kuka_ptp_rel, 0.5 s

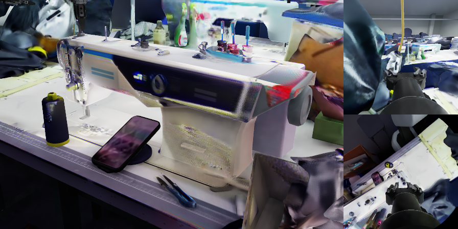R joints -72 -57 22 107 21 43 -51, 361 -395 248, -1 -2 -100, 57 82 -2, 37. L joints 38 -47 -4 -112 -59 33 -33, 655 205 226, 95 -14 -28, -15 -99 0, 90. Camera -294 -1108 419, 76 51 -40, 56 -83 0

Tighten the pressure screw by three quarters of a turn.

R: PTP_REL {A1 0.29, A2 3.79, A3 2.39, A4 0.08, A5 0.02, A6 -1.14, A7 -4.18}
R: GRIP(0.0)
